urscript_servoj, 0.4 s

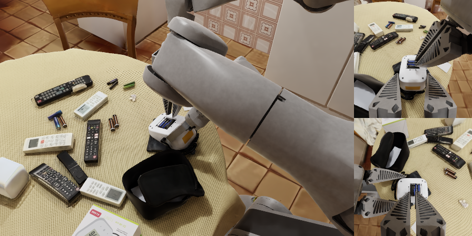R joints 21 -6 -132 -36 62 -10 71, 575 -23 88, -17 33 -93, 99 9 -14, 15. L joints -32 8 133 -110 -163 -29 55, 527 -7 63, 50 5 -86, 10 -99 0, 92. Camera 90 507 865, 44 -50 -75, -75 -66 0
servoj([0.3695, -0.1120, -2.2964, -0.6321, 1.0880, -0.1707, 1.2361]) # right
rq_move(224) # right
servoj([-0.5660, 0.1431, 2.3262, -1.9196, -2.8415, -0.5073, 0.9609]) # left
rq_move(59) # left

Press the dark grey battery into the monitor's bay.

servoj([0.3735, -0.1420, -2.3010, -0.6706, 1.1048, -0.1508, 1.2139]) # right
rq_move(222) # right
rq_move(143) # left
